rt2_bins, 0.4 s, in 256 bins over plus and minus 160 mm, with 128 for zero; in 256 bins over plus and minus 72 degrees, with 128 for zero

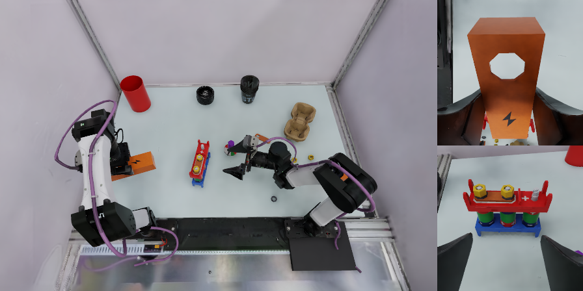R 232 6 151, 20 98 -4, 98 -20 0, 87. L 177 359 218, -1 19 -98, 96 29 4, 52. Camera -183 30 969, 51 1 -86, 0 -100 -2

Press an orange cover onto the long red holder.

0 128 128 128 128 128 128 0 150 72 127 128 131 66 138
